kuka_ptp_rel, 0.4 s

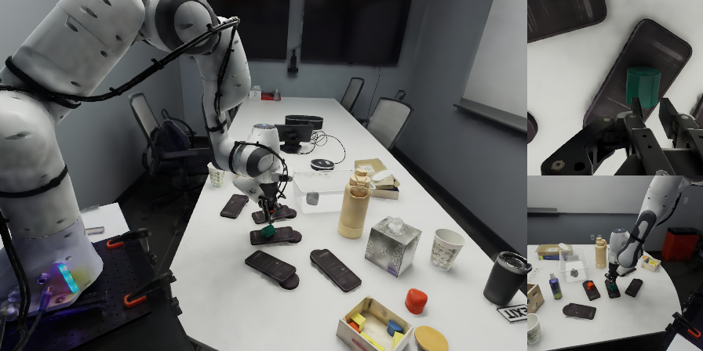R joints -1 45 5 -117 -19 167 19, 586 67 86, 10 0 -100, -3 100 0, 24. Camera 83 -608 653, 52 74 -43, 83 -56 3

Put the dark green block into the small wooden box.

PTP_REL {A1 -0.08, A2 0.10, A3 0.19, A4 0.46, A5 0.26, A6 -0.83, A7 -0.11}
GRIP(24.6)
